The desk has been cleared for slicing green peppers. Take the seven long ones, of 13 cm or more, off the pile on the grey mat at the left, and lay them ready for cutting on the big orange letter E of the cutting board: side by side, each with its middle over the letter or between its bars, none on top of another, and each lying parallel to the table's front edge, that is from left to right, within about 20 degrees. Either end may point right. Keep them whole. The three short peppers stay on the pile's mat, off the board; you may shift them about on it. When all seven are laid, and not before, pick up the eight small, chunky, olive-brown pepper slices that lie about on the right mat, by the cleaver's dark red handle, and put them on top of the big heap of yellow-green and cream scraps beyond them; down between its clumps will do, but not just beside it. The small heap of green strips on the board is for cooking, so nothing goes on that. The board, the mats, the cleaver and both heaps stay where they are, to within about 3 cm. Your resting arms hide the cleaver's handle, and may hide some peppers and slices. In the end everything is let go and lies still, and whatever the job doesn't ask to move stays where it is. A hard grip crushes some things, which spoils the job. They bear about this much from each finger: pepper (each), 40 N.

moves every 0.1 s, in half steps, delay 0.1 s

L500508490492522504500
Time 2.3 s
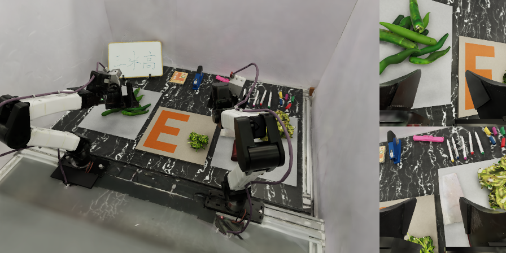C546 R537673447532536588591513462088 L429682460538556573592468476088

L499518477485544511500
L479518481471568516487
L468508487463586521487
L451494504466600530480
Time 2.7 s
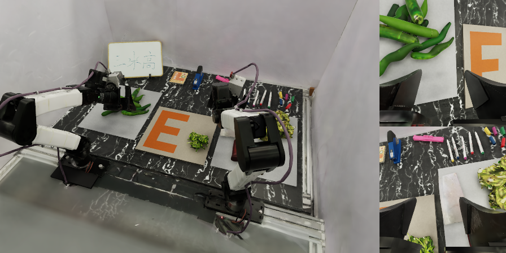C546 R537673447532536588591513462088 L426686460544566560590470467081

L442496506468614539488
L439500503478624548479
L432504503485630553486
L434508507498626552479
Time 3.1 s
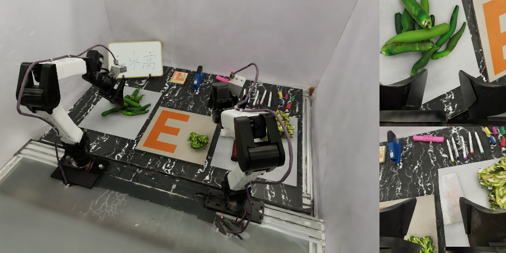C546 R537673447532536588591513462088 L415686469547585523568482429053

L434510514508620552487
L442522513510598544491
L451528514513578536500
L468532504505552523500
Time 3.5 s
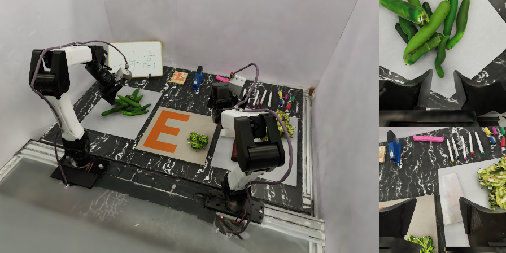C546 R537673447532536588591513462088 L407689472535594507529496404041

L482530497501530513500
L490524493498516506500
L497518490496510502500
L499510492496506502500
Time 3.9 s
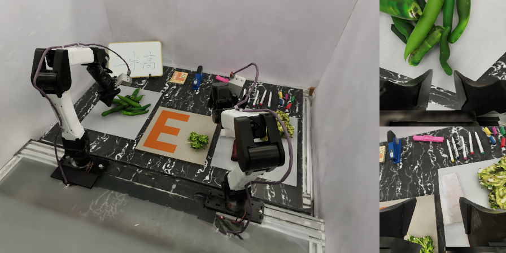C546 R537673447532536588591513462088 L405692473531595505519499402041

L499508494496504502500
L499506492496504502500
L499506492
L499506492
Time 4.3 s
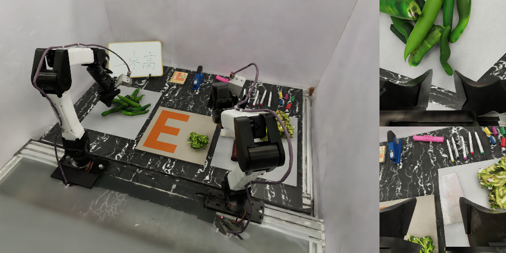C546 R537673447532536588591513462088 L405692473530595505517500402041

L499506492
L499504492
L499502492
L500500493
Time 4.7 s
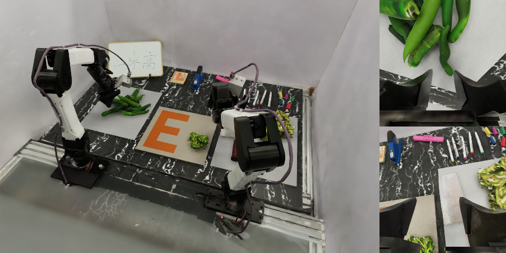C546 R537673447532536588591513462088 L405693473530595504516499401041

L499500494
L501500496
hold
hold
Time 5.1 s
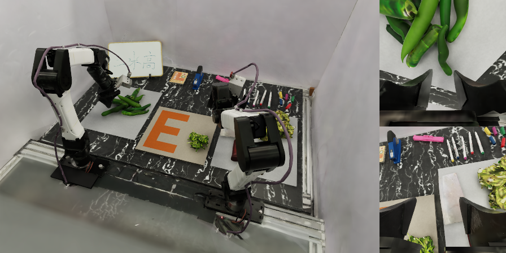C546 R537673447532536588591513462088 L405693472530595503516498401041

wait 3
L501514508504500498500
L502530518508502496500
L503548517508502496500
L505558521508502496500
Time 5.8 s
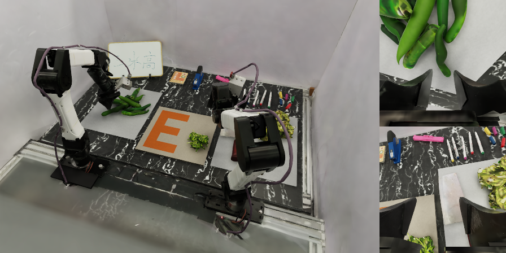C546 R537673447532536588591513462088 L405697471530595502516497401041

L506550519506502495500
L506538519506502495500
L506524519508502496500
L504516515506500495500
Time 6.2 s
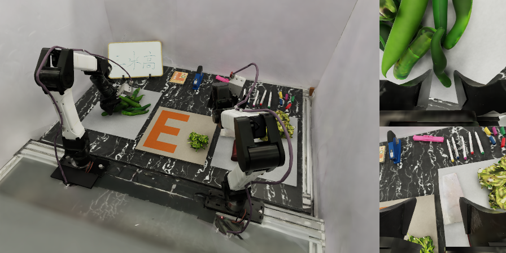C546 R537673447532536588591513462088 L405704471529596501515496401041

L505510513505500496500
L505506513505500496500
L505502513505500496500
L505500511505500496500
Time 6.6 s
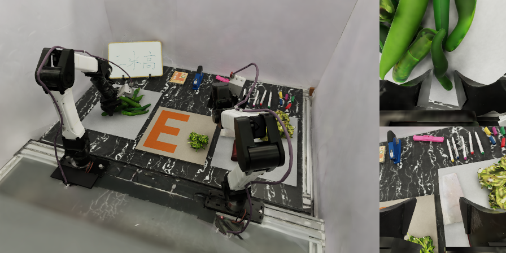C546 R537673447532536588591513462088 L405705471530596501515497401041

L505500511
L505500511
L504500508
L504500505
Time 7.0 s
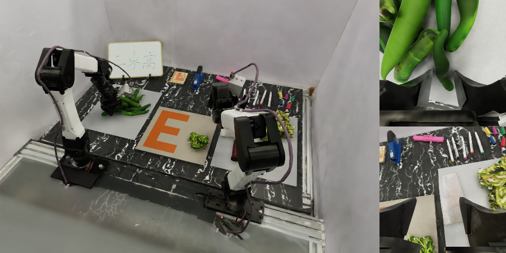C546 R537673447532536588591513462088 L405706472530595503515498401041

L503500502
hold
hold
hold
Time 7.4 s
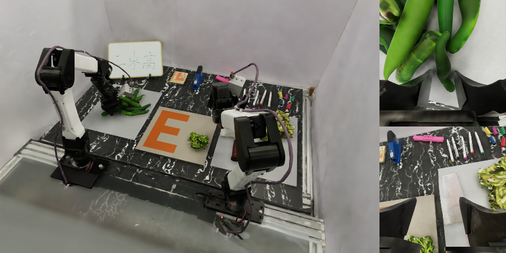C546 R537673447532536588591513462088 L405706472531595504515499401041

hold
hold
L500500500500500500460
L500500500500500500460
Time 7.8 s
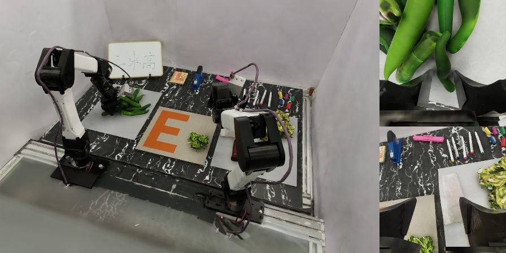C546 R537673447532536588591513462088 L405706472531595504515499401027

L500500500500500500473
L500500500500500500483
L500500500500500500483
L500500500500500500483
L497486490496500502490
L497472480492500504490
L496438478490500503490
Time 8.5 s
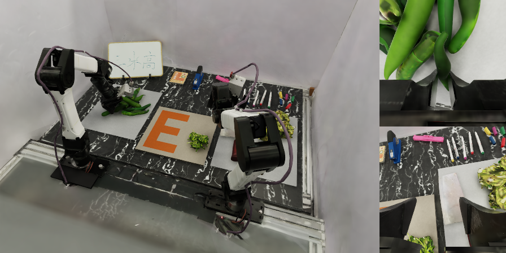C546 R537673447532536588591513462088 L405706472531595503515498401018

L494404481492498504490
L532382496499506504490
L567374503504512508490
L613410499505522511490
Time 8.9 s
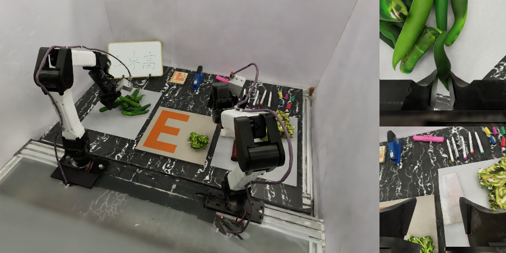C546 R537673447532536588591513462088 L408693473531595501513497401017

L645450489502530514490
L648484482497530518490
L644502484496528519490
L639506490498528520490
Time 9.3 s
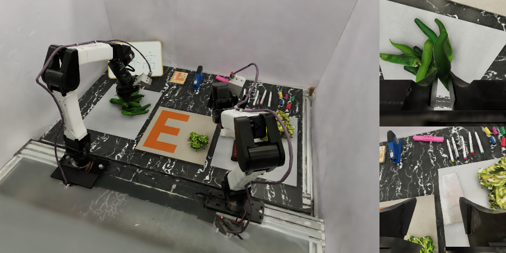C546 R537673447532536588591513462088 L434688470527596494490497401017

L641500492501528520490
L644494494503530520490
L644494494503530520490
L633508499506526516490
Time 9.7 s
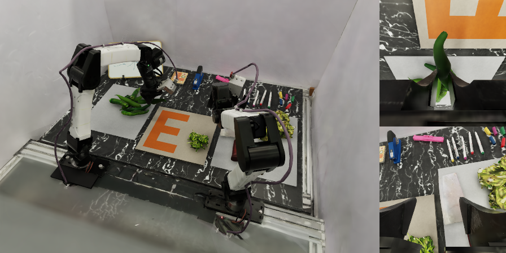C546 R537673447532536588591513462088 L460690470520598490470496405017

L620518499507524515490
L577538503507514510490
L545548505507506507490
L512546504505500506490
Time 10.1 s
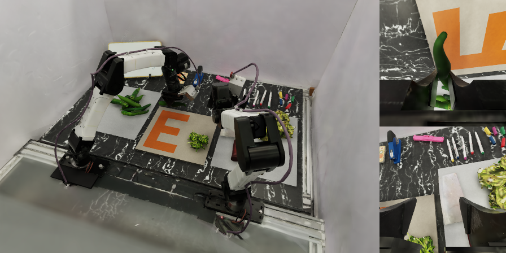C546 R537673447532536588591513462088 L477695469516598489459496409017

L504540508507498505490
L498536506507498505490
L499532504507498505490
L499526504507498505490
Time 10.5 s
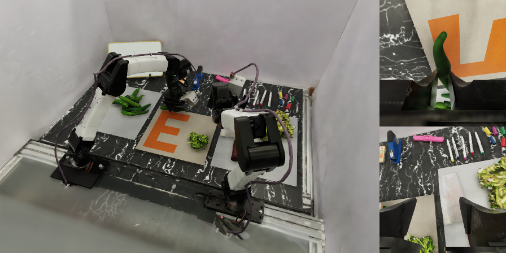C546 R537673447532536588591513462088 L477702469514598488458495409017

L499520504507498505490
L498514506505498506490
L499510504504498505490
L499506504504498505490
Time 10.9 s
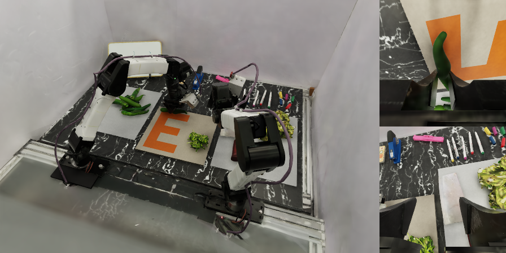C546 R537673447532536588591513462088 L477704469514598488458495409017

L499500504505498503490
L499498504505498503490
L501498506505498503490
L501498506505498503490
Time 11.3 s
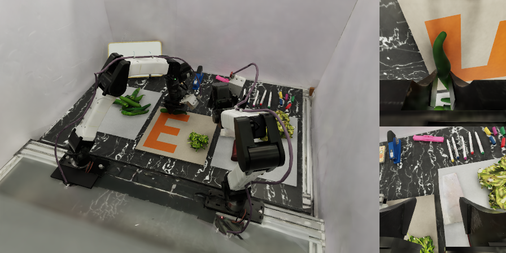C546 R537673447532536588591513462088 L477705469513598488458495409017

L501498506
L502496504
L502496504
L503494502
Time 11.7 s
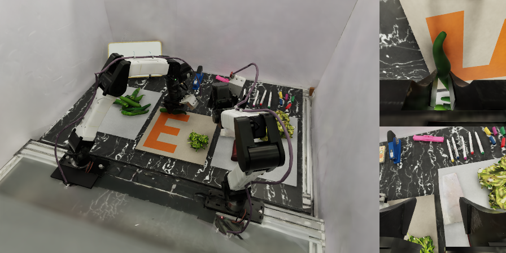C546 R537673447532536588591513462088 L476705470512599490459496409017

hold
hold
hold
L500502497
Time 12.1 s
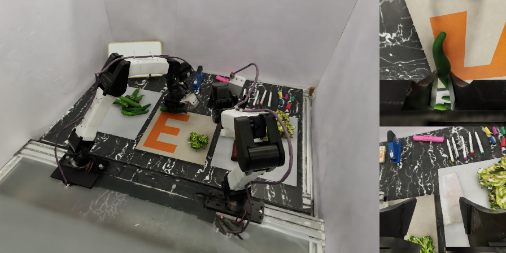C546 R537673447532536588591513462088 L477705470513599491460497409017

L498502496
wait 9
L497502490500508500490
L498500486500514500490
L500498490501514498514
L501494491500512497513
L503494492500508497512
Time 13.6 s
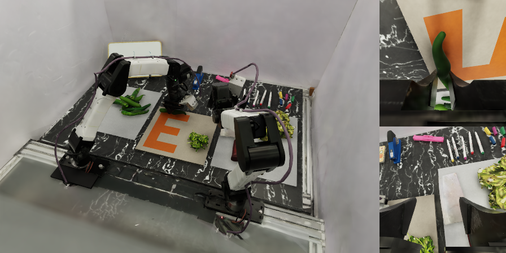C546 R537673447532536588591513462088 L476705469511599490457496410023

L506494499501506496500
L507494500502506494500
L507494500502506494500
L507494500501504496500
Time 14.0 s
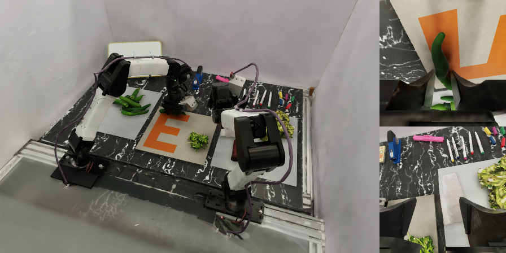C546 R537673447532536588591513462088 L475705468510599490455495411029

L497468493497500500500
L489440485495496504500
L476400503496472502500
L465366522500448500500
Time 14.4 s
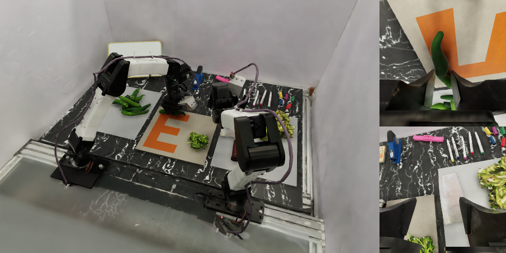C546 R537673447532536588591513462088 L475703468510599488455494411029

L439380555504412498500
L410408579505384496500
L383442589502366501505
L377462592500360503505
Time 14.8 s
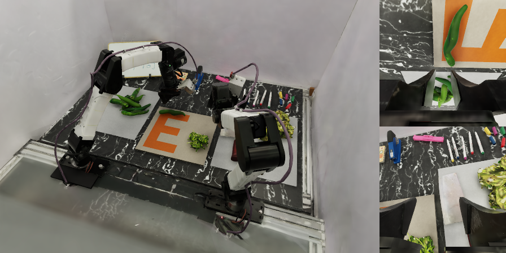C546 R537673447532536588591513462088 L466690477515599494496495400030

L381470585501360506505
L387470584503360507500
L388470585505360506500
L389470591505360506500
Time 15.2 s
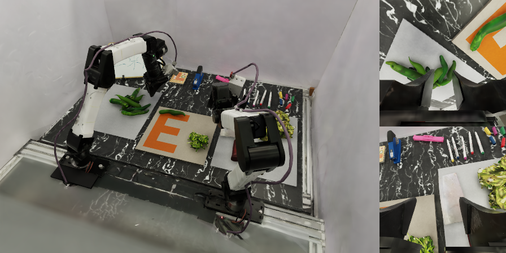C546 R537673447532536588591513462088 L450688488514599500550493414034

L390484586503368507505
L394498582497374508505
L409526566493398510500
L426544553489416512500
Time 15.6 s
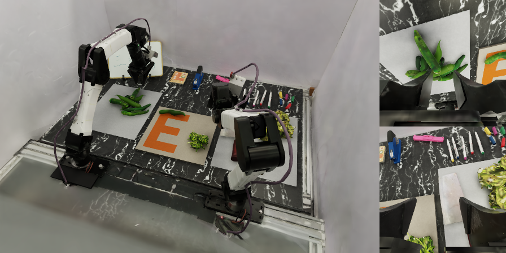C546 R537673447532536588591513462088 L435684501512599511590494457038

L449548530489446512500
L468542521490466510500
L479526509494480508500
L483510510500486507500
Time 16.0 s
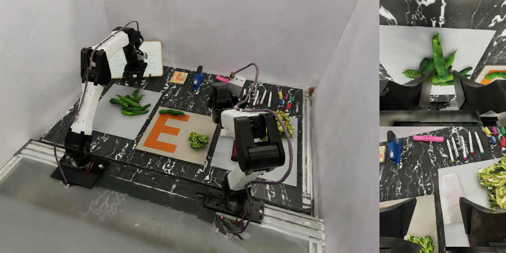C546 R537673447532536588591513462088 L428692506507600507598495481038

L484504508501488508500
L484502508503490507500
L484502508503490507500
L484502508501490508500
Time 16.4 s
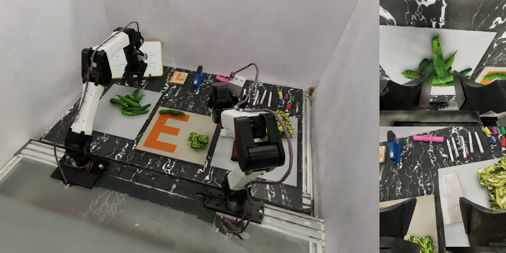C546 R537673447532536588591513462088 L428692506506600507598495482038

L485502507501492506500
L487502508501494506500
L489504505
L493504503
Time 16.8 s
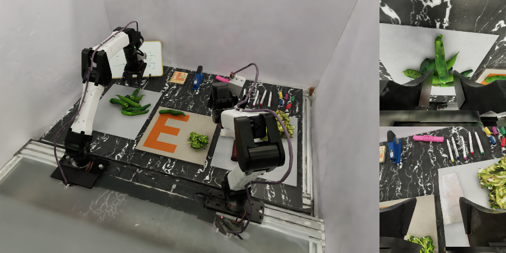C546 R537673447532536588591513462088 L427692507504600508599498485038

L496504499
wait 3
L501514498496498499500
L500530497492494501500
L499554502493496500500
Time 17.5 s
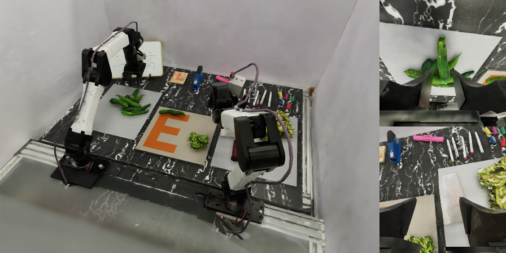C546 R537673447532536588591513462088 L426693507503600507599498486038

L501570506
L502562501
L503552502501498498500
L504536501501500498500
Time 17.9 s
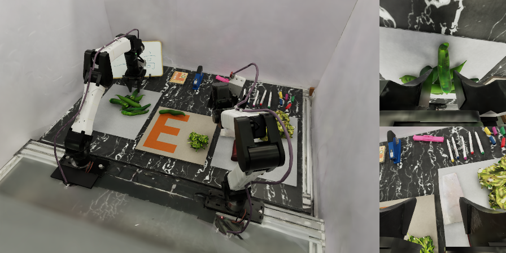C546 R537673447532536588591513462088 L425703505501600501599500488038

L507518505
L505506506
L505504503
L505498503
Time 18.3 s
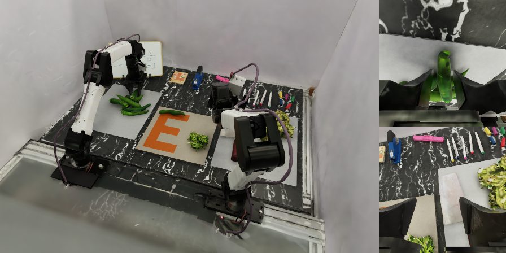C546 R537673447532536588591513462088 L425706505501600501599500488038

L505494503
L503494502
L504494501
L504492501
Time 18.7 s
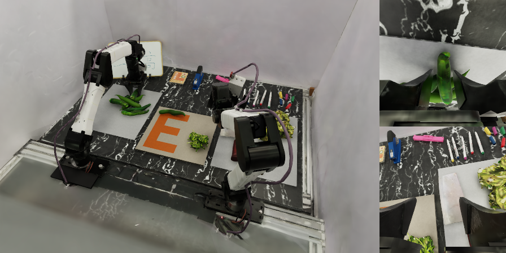C546 R537673447532536588591513462088 L425707505501600501599499488038

L505490503
L503490502
L503490502
L503490502
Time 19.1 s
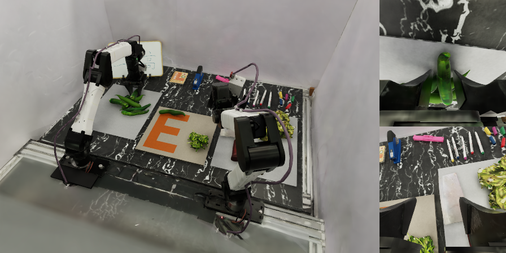C546 R537673447532536588591513462088 L425707505501600501599499488038

L503490502
L503490502
L503490502
L502492501
L502492501
L502496501
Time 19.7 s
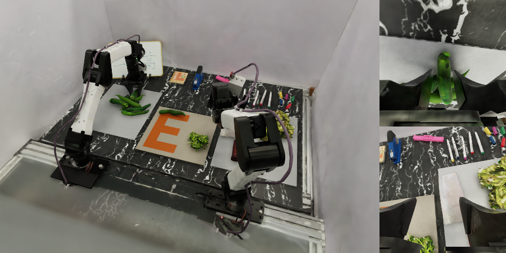C546 R537673447532536588591513462088 L425706505501600502599499488038

hold
hold
hold
L500500500500500500461
L500498500500500500461
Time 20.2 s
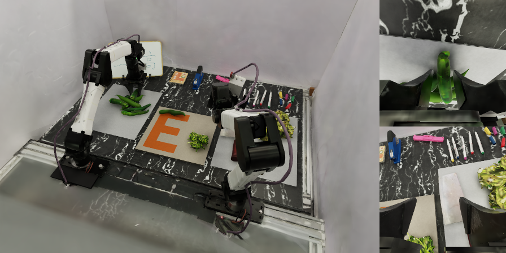C546 R537673447532536588591513462088 L425706506501600503599499488026

L500500500500500500474
L500500500499500502483
L500500500499500502483
L500500500499500502483
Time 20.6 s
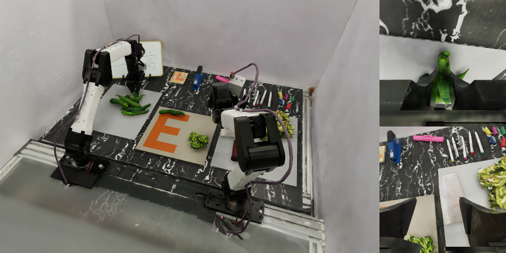C546 R537673447532536588591513462088 L425706506501600503599499488018

L495490489494500501490
L492478477490500503490
L495448487494502501490
L498422499500506500490
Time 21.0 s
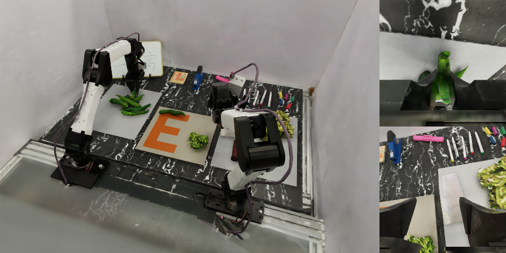C546 R537673447532536588591513462088 L425703505501600502599499488018

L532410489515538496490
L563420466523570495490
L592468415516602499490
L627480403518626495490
